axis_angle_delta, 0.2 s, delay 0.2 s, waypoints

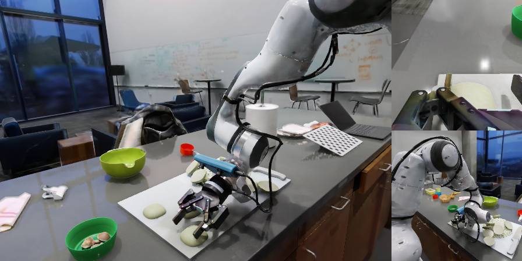R 460 200 38, -3 91 -40, 100 3 -1, 76. Camera 51 507 429, 73 -64 -26, -67 -74 -4

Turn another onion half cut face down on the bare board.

position: 3.8 -4.7 5.0; rotation: -0.78 0.39 -0.49 9.3; gripper: 8.2
